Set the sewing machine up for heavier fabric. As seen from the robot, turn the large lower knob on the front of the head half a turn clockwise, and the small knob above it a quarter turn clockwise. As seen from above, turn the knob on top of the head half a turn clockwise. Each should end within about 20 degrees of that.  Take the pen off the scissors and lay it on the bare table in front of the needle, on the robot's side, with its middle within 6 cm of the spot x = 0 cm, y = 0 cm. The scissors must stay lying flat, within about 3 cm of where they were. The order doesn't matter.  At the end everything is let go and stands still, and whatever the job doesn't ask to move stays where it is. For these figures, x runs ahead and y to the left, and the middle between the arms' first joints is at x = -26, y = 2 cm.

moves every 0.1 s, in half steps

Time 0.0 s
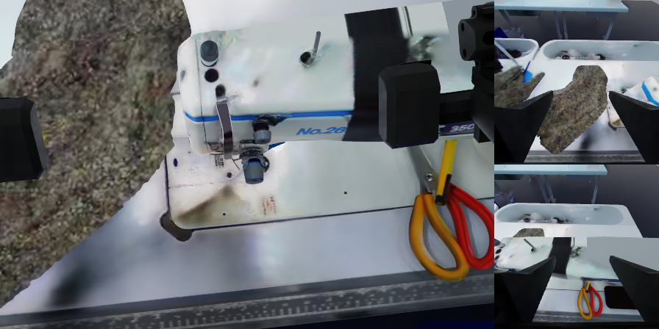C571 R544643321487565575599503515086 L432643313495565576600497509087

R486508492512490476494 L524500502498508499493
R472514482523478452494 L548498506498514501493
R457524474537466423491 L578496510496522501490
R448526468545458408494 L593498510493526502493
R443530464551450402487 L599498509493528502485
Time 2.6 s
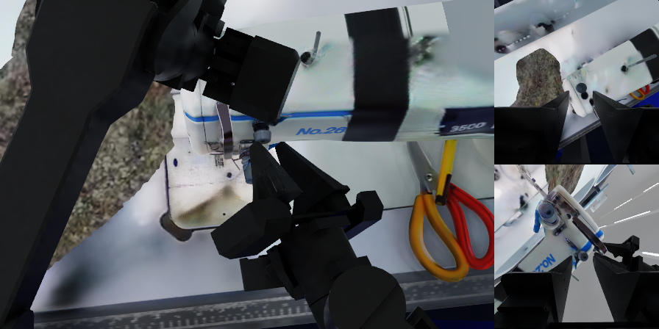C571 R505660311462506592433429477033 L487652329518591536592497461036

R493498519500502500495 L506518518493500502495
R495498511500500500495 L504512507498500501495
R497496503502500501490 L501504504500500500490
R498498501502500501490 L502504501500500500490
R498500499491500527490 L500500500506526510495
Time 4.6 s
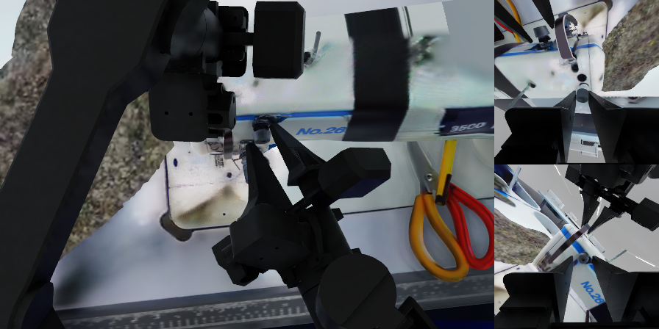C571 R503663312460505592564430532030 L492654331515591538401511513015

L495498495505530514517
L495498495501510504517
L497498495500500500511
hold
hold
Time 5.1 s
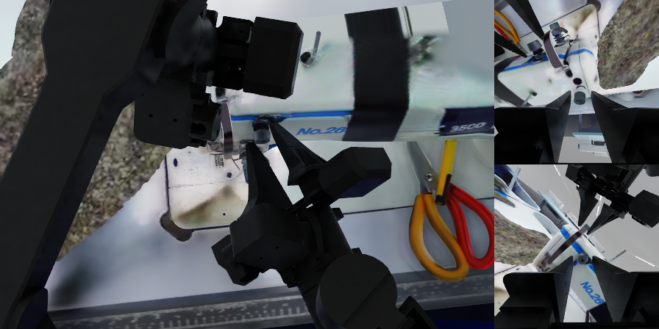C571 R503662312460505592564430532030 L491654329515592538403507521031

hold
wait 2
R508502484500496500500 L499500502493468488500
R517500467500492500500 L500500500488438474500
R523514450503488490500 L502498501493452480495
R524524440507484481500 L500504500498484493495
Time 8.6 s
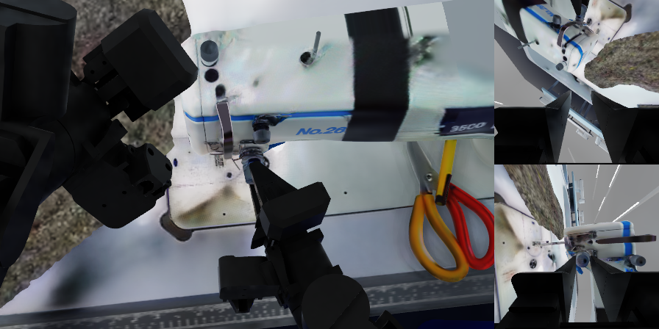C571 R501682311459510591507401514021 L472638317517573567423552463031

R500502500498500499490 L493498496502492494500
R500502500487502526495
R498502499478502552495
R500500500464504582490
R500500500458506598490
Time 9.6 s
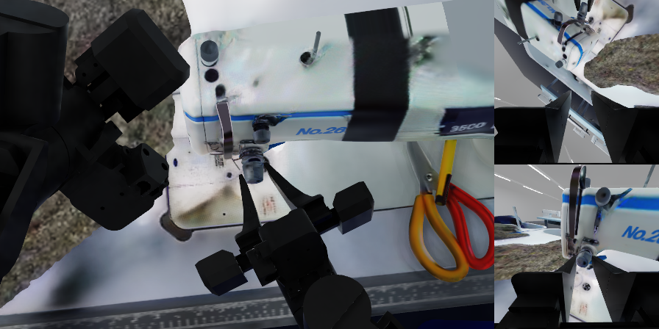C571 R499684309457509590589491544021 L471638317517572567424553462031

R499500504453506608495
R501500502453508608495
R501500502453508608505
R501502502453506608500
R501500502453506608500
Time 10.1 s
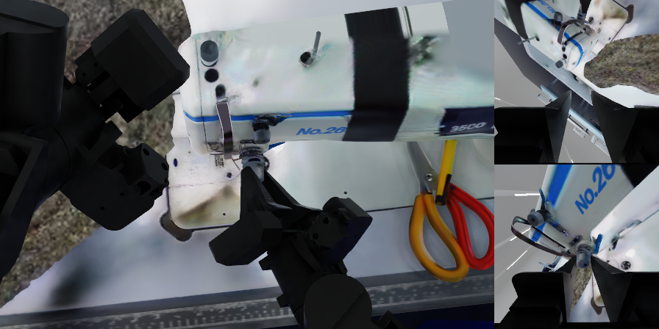C571 R498682309458507590548586516020 L471638317517572567424553462031

R501500502461506585500
R502502501471504563500
R502502501486502529517
R502502501496502509517
R502502501500502500511
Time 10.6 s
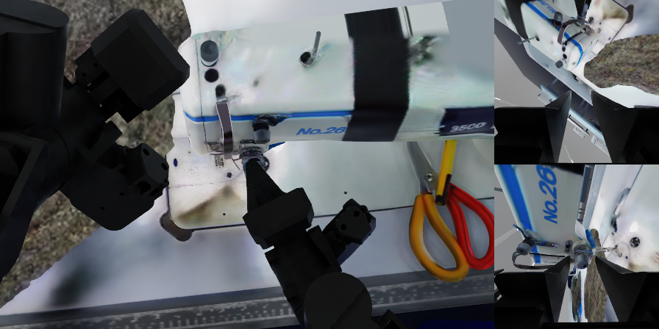C571 R498682309459508591514599498038 L471638317517572567424553462031

hold
hold
hold
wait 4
R508498484502496494500
R517498465505494489500
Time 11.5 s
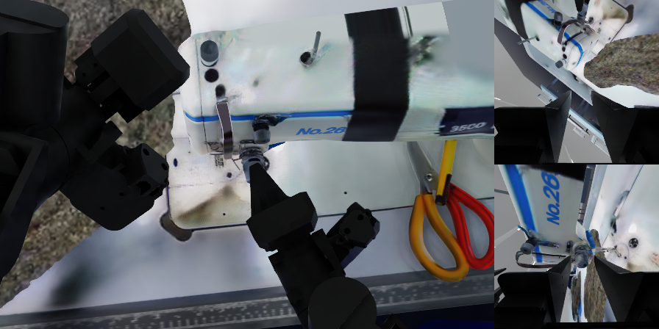C571 R500681307459507591516599499036 L471638317517572567424553462031

R537504452503494474500
R553506446502492461500
R578518471488498443500
R592528497477504432500
R603532510470508424500
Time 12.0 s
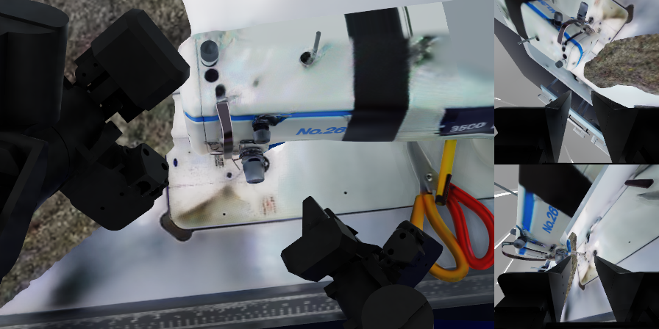C571 R517686300465534587556582491036 L471638317517572567424553462031

R604528513472508426500
R604524515472508426495
R604528515472510426495
R604526515472510426495
R604528513472508426500
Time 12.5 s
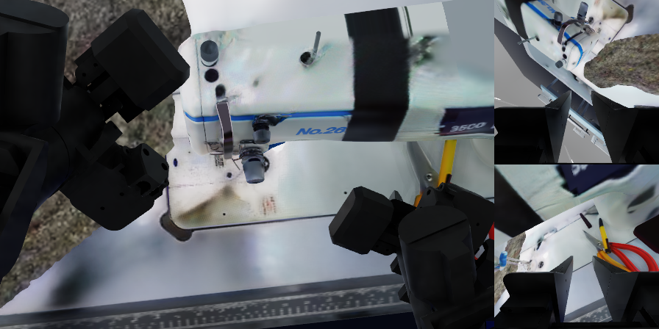C571 R544693303503565576592529472030 L471638317517572567424553462031

R584520512476504440500
R562516508481500454500
R530506506492500477500
R510502503498500493500
hold
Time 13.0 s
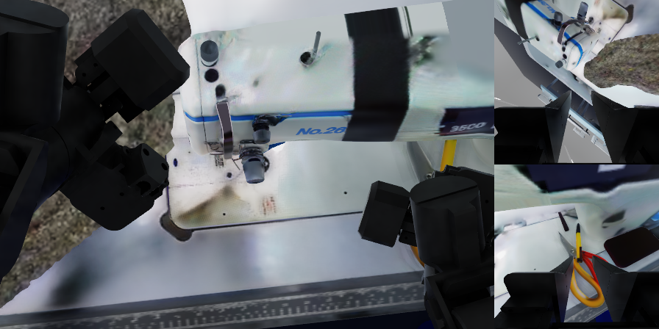C571 R554696305521569569595500470030 L471638317517572567424553462031

hold
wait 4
R505518520507500498500
R510536542514500495500
R515544554518500494495
R515544552518500494495
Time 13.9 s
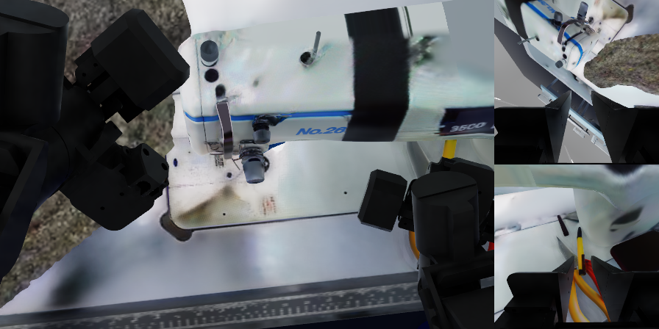C571 R556704313523562575595501470024 L471638317517572567424553462031

R513538538511502497500
R509534529507502498500
R506526524
R508524519
R503516511500500500495
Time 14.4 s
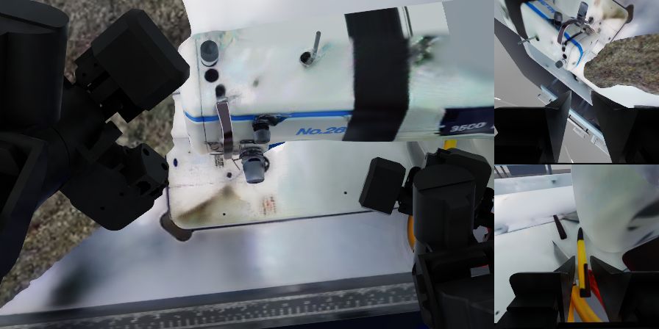C571 R558710319524558578595501469023 L471638317517572567424553462031

R501508504500500500495
R500506500498500499490
R503506497498500499492
R503506497498500499495
R503508495496500499494
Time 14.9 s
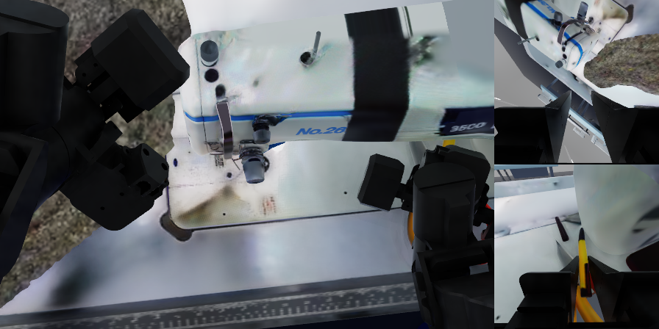C571 R558711320523557579596503470012 L471638317517572567424553462031

R498488483496500499495
R494470469498500499495
R489456456500496500494
R483450448500492500495
R488470466500494500495
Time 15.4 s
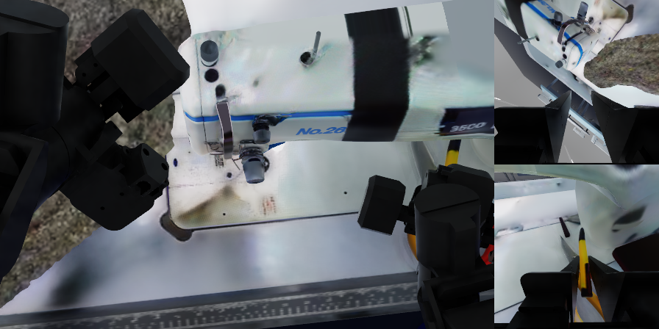C571 R556703311521559578597501474011 L471638317517572567424553462031

R497490489500498500505
hold
hold
hold
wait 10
R476498490502484501500
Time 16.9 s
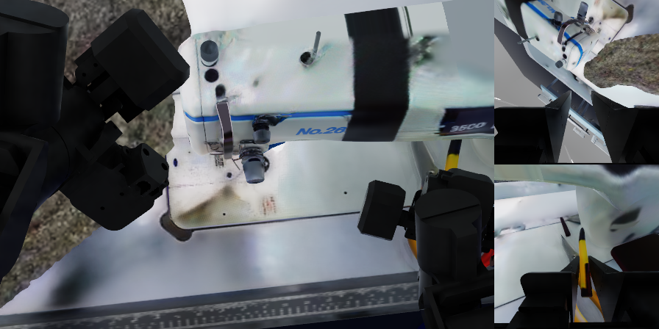C571 R555702310520558579597501475011 L471638317517572567424553462031

R452498479502468501500
R424498466502448501500
R410496458502438501500
R404500454502434501500
R404500456504432501500
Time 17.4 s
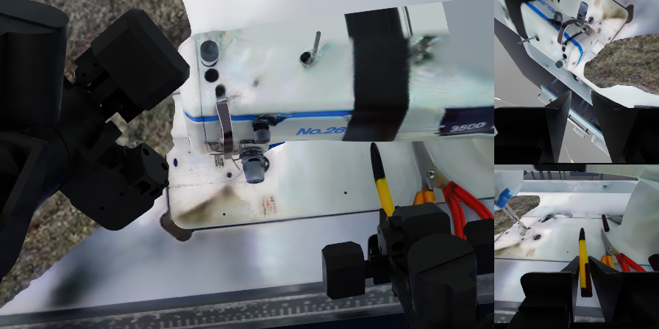C571 R536701301480557580597504522011 L471638317517572567424553462031

R403504458504432501500
R400508462504432501500
R401512466503434503500
R403516468504434501500
R405520469504436501500
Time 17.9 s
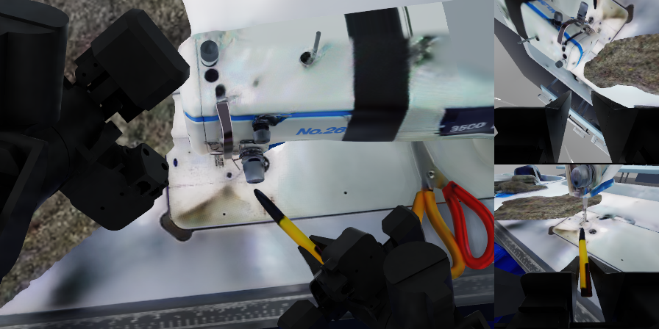C571 R512704292438554557569505572011 L471638317517572567424553462031

R408520472504440501500
R439530482502462501500
R470536490502482501500
R492530500
R500524500
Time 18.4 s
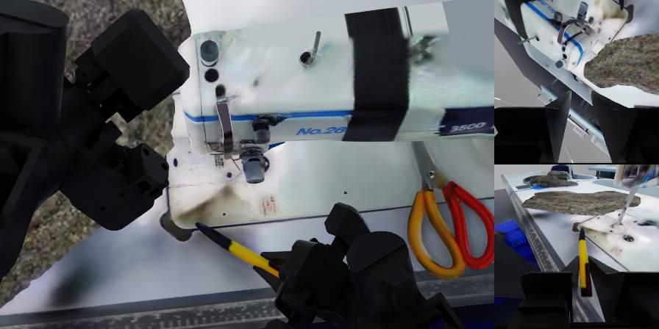C571 R502711289425552541550504586011 L471638317517572567424553462031

R501514498498500499519
R501508498498500499519
R501502498500500500513
hold
hold
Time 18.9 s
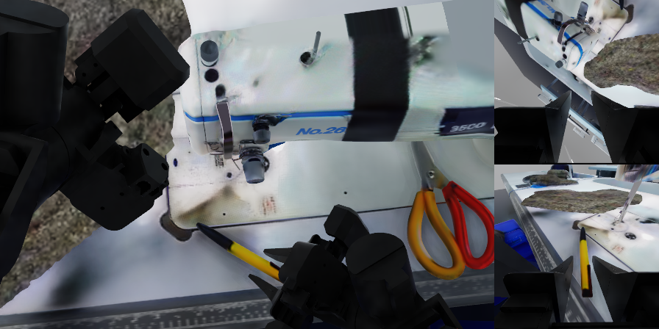C571 R502712289425552541550505586030 L471638317517572567424553462031

hold
hold
R504488499
R507474496
R515454491501504498500
R520440489500506500500
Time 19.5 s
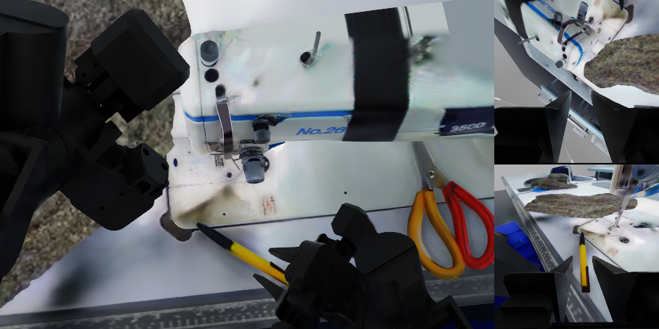C571 R504705288426552542552504586030 L471638317517572567424553462031

R529436483500508500500
R536434482500510500500
R529448483500506500500
R522458487500504500500
R510478494
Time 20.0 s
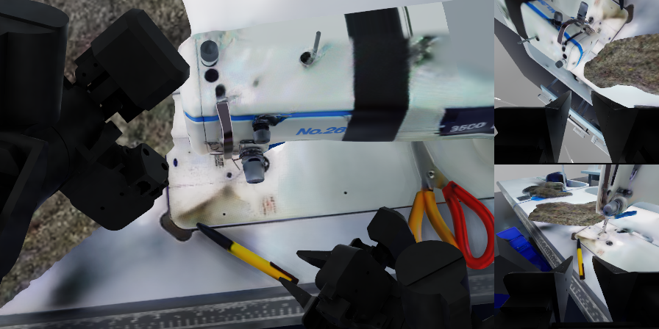C571 R510692284428553546557505582030 L471638317517572567424553462031

R502492499
hold
hold
hold
hold
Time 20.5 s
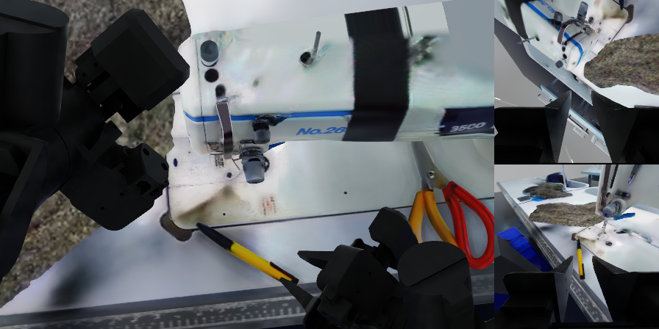C571 R510692284428552546556505582030 L471638317517572567424553462031

hold
hold
hold
hold
hold
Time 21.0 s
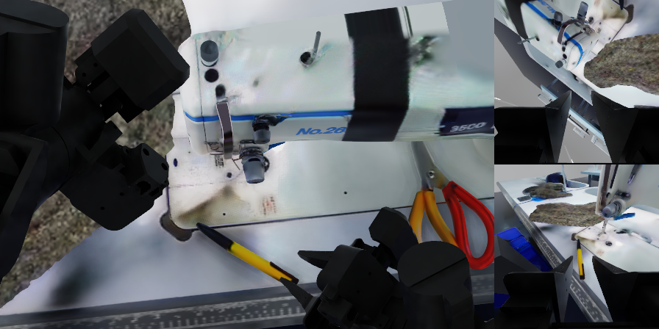C571 R510692284428552546557505582030 L471638317517572567424553462031

hold
hold
hold
hold
hold
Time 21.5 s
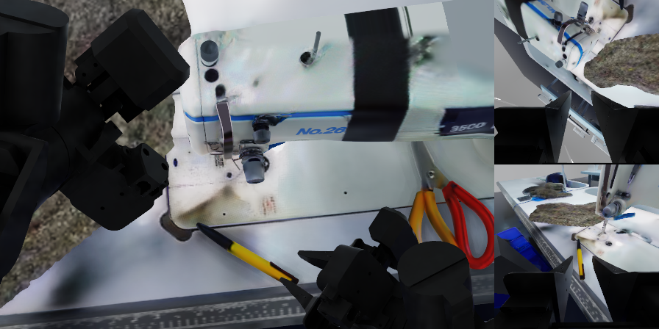C571 R510692284428552546557505582030 L471638317517572567424553462031

done
